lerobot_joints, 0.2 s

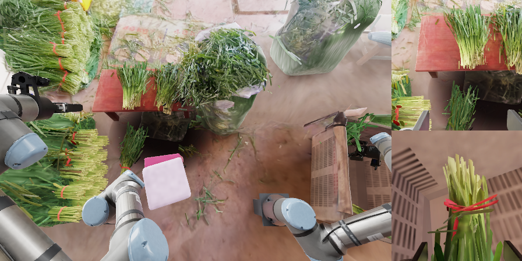R joints -149 -145 -76 -74 129 62, 366 -970 171, 38 60 -71, -79 61 10, 88. L joints -44 -53 -110 -85 69 42, 378 493 671, 50 1 -87, 0 -100 0, 88. Camera 71 9 1229, 36 0 -93, 1 -100 0
{"right_j1.pos": -149.0, "right_j2.pos": -144.6, "right_j3.pos": -75.8, "right_j4.pos": -73.7, "right_j5.pos": 129.3, "right_j6.pos": 62.1, "right_grip.pos": 100, "left_j1.pos": -43.6, "left_j2.pos": -53.2, "left_j3.pos": -109.7, "left_j4.pos": -85.2, "left_j5.pos": 69.1, "left_j6.pos": 41.8, "left_grip.pos": 100}

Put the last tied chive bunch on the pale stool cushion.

{"right_j1.pos": -149.4, "right_j2.pos": -144.6, "right_j3.pos": -75.2, "right_j4.pos": -74.5, "right_j5.pos": 129.2, "right_j6.pos": 61.7, "right_grip.pos": 100, "left_j1.pos": -43.6, "left_j2.pos": -53.2, "left_j3.pos": -109.7, "left_j4.pos": -85.2, "left_j5.pos": 69.1, "left_j6.pos": 41.8, "left_grip.pos": 100}
